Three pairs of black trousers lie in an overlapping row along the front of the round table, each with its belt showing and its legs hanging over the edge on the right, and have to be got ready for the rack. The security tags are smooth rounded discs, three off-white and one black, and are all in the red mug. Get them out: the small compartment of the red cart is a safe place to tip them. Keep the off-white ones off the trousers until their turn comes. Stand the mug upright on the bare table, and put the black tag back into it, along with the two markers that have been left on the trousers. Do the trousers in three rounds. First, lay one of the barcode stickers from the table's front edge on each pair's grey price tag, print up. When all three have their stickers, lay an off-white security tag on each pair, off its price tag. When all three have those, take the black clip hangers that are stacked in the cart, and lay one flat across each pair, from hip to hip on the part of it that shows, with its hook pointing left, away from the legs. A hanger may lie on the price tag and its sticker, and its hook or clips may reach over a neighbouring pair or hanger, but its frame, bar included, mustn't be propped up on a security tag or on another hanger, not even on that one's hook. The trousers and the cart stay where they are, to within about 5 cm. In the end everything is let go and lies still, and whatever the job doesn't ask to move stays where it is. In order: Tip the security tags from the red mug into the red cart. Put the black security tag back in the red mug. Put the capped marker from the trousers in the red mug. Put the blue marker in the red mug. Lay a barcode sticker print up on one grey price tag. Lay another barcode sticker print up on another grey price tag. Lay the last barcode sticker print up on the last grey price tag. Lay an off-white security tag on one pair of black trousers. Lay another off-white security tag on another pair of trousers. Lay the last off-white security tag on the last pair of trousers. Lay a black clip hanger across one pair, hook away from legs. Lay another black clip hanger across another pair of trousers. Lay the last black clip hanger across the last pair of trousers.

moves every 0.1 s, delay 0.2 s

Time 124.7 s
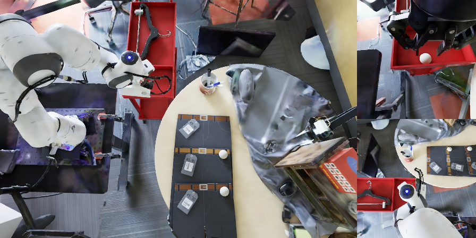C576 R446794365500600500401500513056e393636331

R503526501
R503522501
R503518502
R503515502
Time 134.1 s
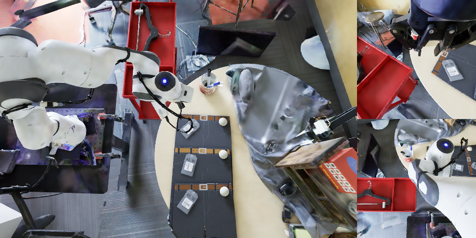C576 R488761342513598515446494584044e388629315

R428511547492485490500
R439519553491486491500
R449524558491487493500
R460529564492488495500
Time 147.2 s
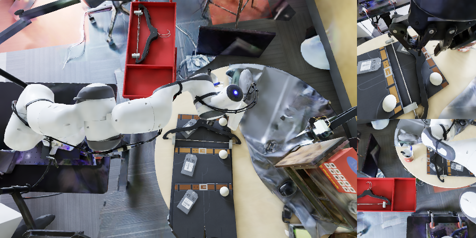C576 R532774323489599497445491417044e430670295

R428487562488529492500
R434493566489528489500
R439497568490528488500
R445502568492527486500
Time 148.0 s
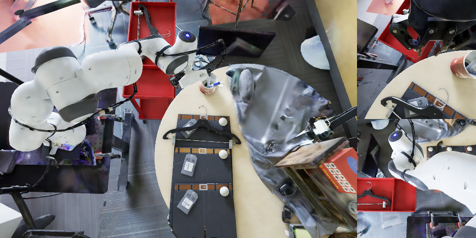C576 R495772366496598483408489462044e415648314

R463518576501522486500
R464520578503521487500e491508542
R465524580505520489500e493514543
R465527582507519491500
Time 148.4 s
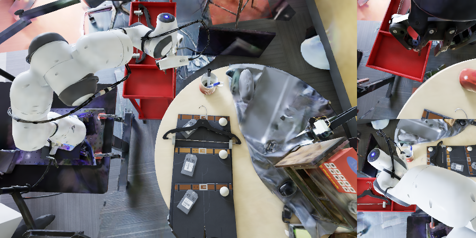C576 R481776388502598481401499485044e412648325

R465530584509519493500
R466530587512518496500
R466530588514517498500
R465530589515515501500
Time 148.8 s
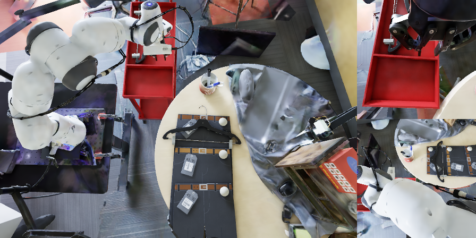C576 R469783410507599486400508504044e409652337

R463529590516515503500
R464526586516513504500
R465524581516512505500
R476518559512509504500
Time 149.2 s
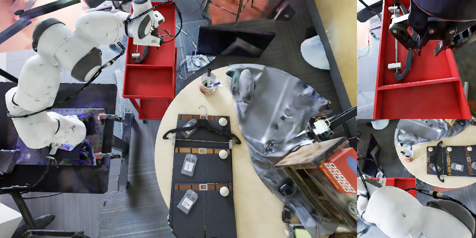C576 R458789433505600498402506518044e409658345

R487512539508506503500
R495507524506504502500
R498503518505502502500
R497502516504502502500
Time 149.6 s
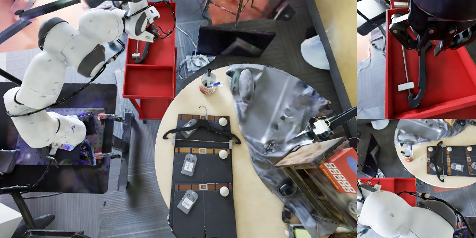C576 R453793443504600505403502524044e409663350

R496502515504502502500
R496503513504501502500
R497503509
R498502504
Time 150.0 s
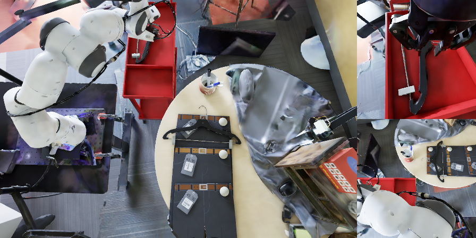C576 R453793446503600507403501526044e410665350

hold
hold
hold
hold
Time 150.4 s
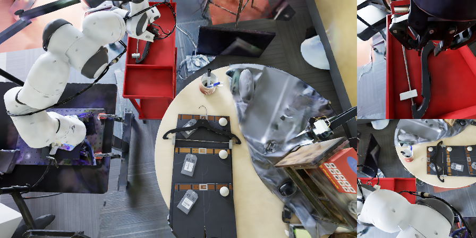C576 R452794448502600509404499526044e411666350

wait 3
R499506498
R497511498
R496515497499498499500
R496517497
R497516498
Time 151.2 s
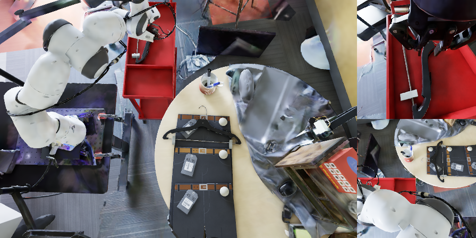C576 R452795448501600509404499526044e411666350

R499512498499498498500
R501511498499498497500
R503511498499498497500
R503512498499498497500
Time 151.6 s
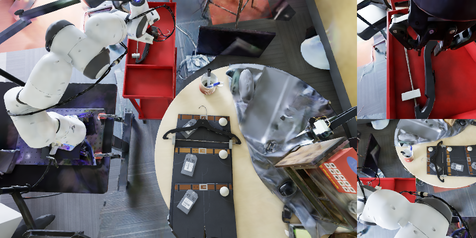C576 R450799448500600509404497526044e412668351

R503511498499498497500
R503509499499498497500
R504507499499498496500
R504505499499498496500
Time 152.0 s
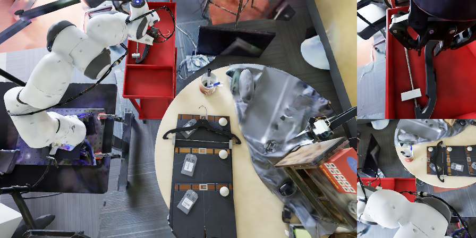C576 R450801447499600509403497526044e412669351

R504504499499498496500
R504504499499499497500
R503503499
R502502500499500498460
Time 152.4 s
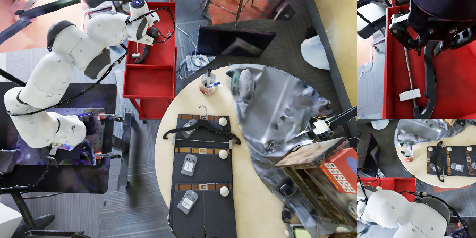C576 R450802447501600509403499525044e412670352

R502501500499500499460
R501500501500501500460
R501499501500501500470
R501499501500501500475
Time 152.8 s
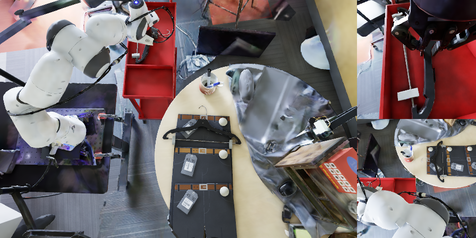C576 R451802447503600508403500524025e411670352

R501499501500500500475
R501499501500500500475
hold
hold
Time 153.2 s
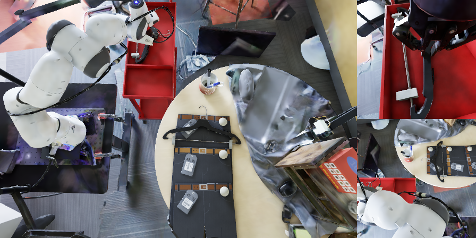C576 R451802447503600509403501525025e411669352

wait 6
R500482497
R502465495500499500490
R514462472501492500490
R524463448501485501490
R533472424502480501490
R536480409502477501490
R533484406503476501490
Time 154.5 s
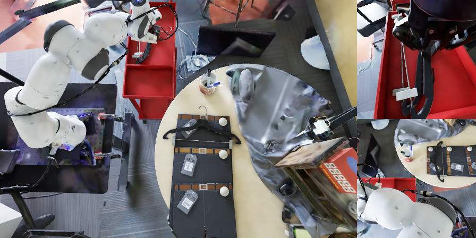C576 R457794443504599510402502517025e413665347

R529485409504476500490
R525484413504476499490
R524483415504476499490
R523482416503476499490
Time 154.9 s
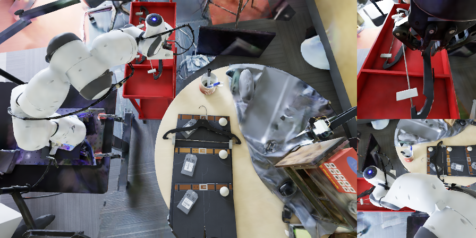C576 R474791412500599512400501493025e420658326

R524481416503477498490e493477444
R524481416503477498490e491479446
R523481416502478498490
R522481418502478499490
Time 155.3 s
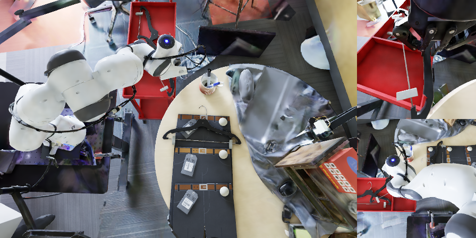C576 R485789387499599514404503472025e421655309

R521481419501479500490
R521482420501479500490
R522482421501479500490
R525482422501480500490
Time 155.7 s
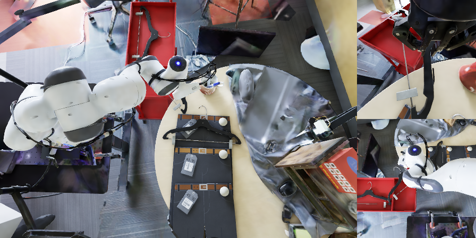C576 R496786360498599514412505453025e420653295

R527483423501480500490
R529484425501480500490
R531486427502480501490
R533489428502480501490
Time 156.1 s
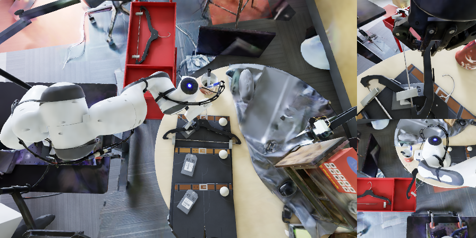C576 R504783337497599511421505439025e418653284

R535491429502480501490e504518476
R537494429502480501490e507522478
R539496428502479500490
R539497431502480500490
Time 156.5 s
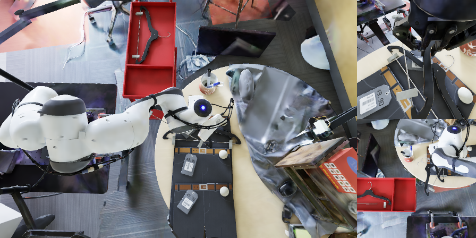C576 R515779308495600508435503424025e417657275

R539499432501481501490
R536500439501483501490
R534501446501484501490
R533502451501485500490
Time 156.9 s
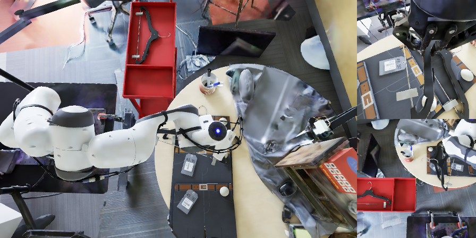C576 R525777285493600505449501414025e420664271

R533502452500485500490
R531509456500486500490
R530516460500487501490
R523528475501490501490e519554504
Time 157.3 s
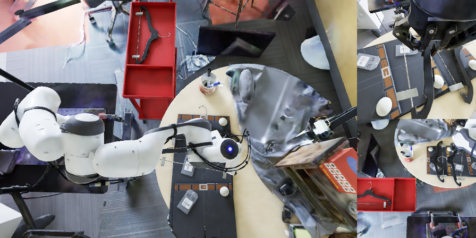C576 R533777268492600503460500408025e424674269

R517538488501493500490e515550503
R511535499503496500490
R507527503504497500490
R507516504503497499490
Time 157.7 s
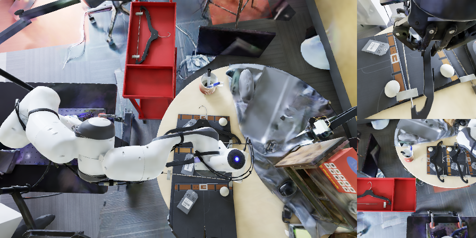C576 R537786261491600500466497406025e428685269

R507509504503497499490
R507503505503497499490e501512498
R506500505503497499490e500510497
R504499505503498499490
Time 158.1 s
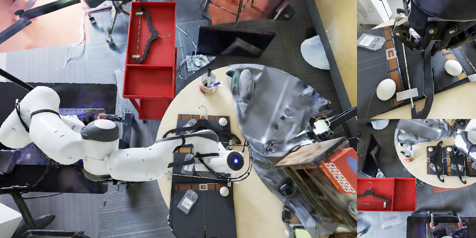C576 R537792261491600501466497406025e429691269

R502499504503499499490
R501498503503499499490
R501497504504499500490
R501498503503499500490
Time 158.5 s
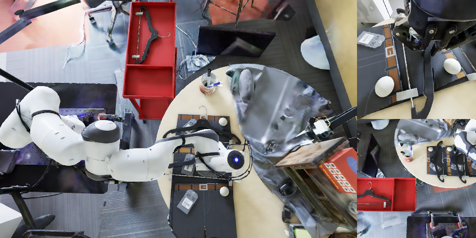C576 R538792261491600500467498406025e429692269

R500499502
hold
hold
hold
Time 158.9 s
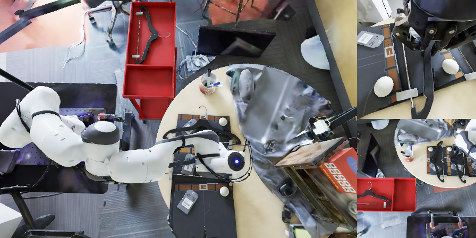C576 R539791262491600503467500406025e429693268

hold
hold
hold
hold
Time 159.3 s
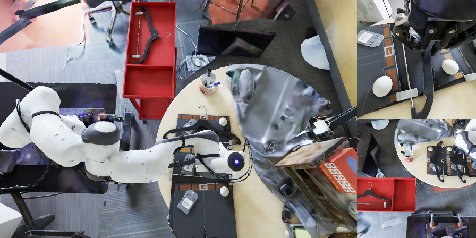C576 R539791262491600503468500405025e429693268

hold
R500499501500500500514
R500499501500500500512
R500499501500500500512
R500499501500500500505
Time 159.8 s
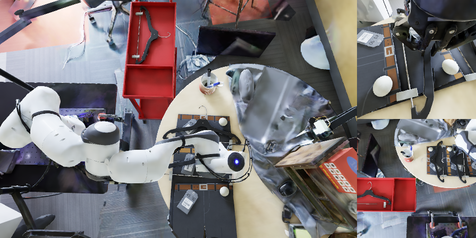C576 R539791262491600503468500405032e429693268

R498483504500501500507
R497467507500501500507e493482492
R486463530500504501506e487467488
R475466549500507502500
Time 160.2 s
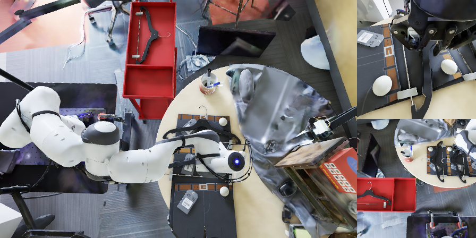C576 R539789263492600504469501405045e429691268

R463476566498509503500
R454485574497509504500
R451490577497510503500
R450492577497511502500
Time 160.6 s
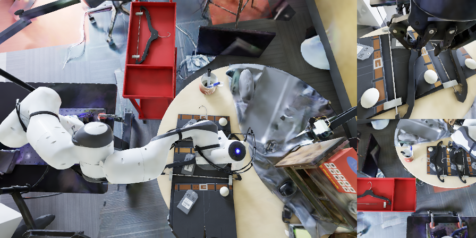C576 R535780282489599508462504408045e426683267

R449493575498512502500
R449494575498512502500e485454512
R451494575499512502500e487456517
R453495574498512501500
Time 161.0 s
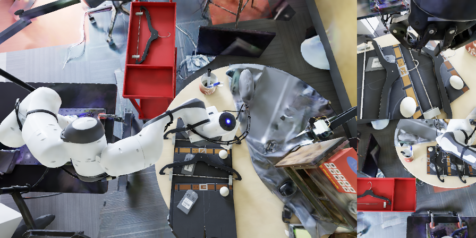C576 R524778308487599510454503411045e424674269

R455496574497513501500
R456497574497513500500
R457498575498513500500
R458499575498513500500
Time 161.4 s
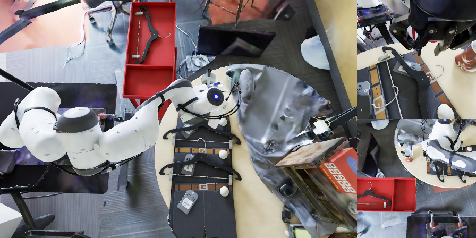C576 R513777333485598512446502416045e424668275

R460501575499514500500
R461502575499514500500
R462503575499514500500e498482540
R463503575499514500500e498484543
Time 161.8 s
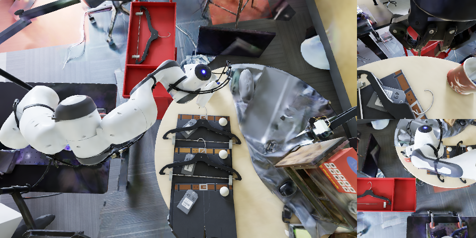C576 R502777359485598514437501422045e425665284

R465505574499514499500
R467506572499515499500
R467508571499515499500
R468509571499515499500
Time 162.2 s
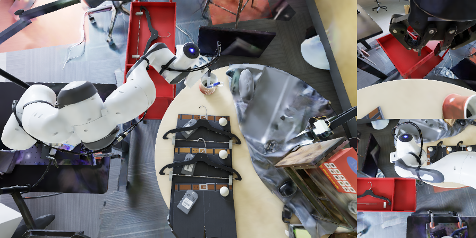C576 R491778386484597517429501429045e427664295

R469511573500516499500
R470512575501516499500
R472514577502517500500
R473516579502517500500e495513557
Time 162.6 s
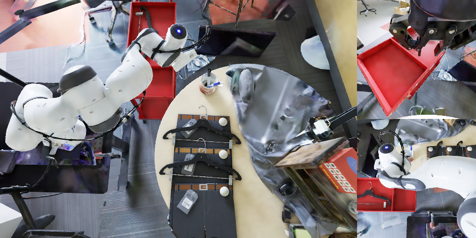C576 R480780410486597519421501438045e428665309

R474519580503517501500e493517559
R474520581503517501500
R473520581503518501500
R473521581504519501500
